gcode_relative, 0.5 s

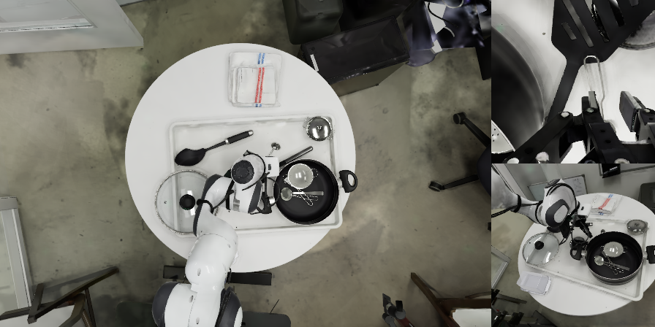R 718 -174 61, 14 -20 -97, 62 78 -7, 28. Camera 650 -115 1526, 4 0 -100, 8 -100 0

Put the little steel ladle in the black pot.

G91 G1 X0.3 Y-0.4 Z0.5 A-0.1 B0.0 C-0.1 S27.0
